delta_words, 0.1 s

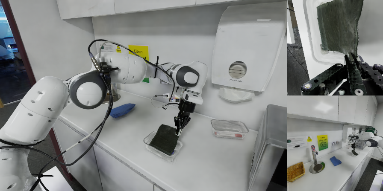R 150 488 608, -30 91 -27, 66 41 63, 5. Camera 578, -2 42 91, 100 4 0

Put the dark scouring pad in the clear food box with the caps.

R away 1 tipaway 0 close 2
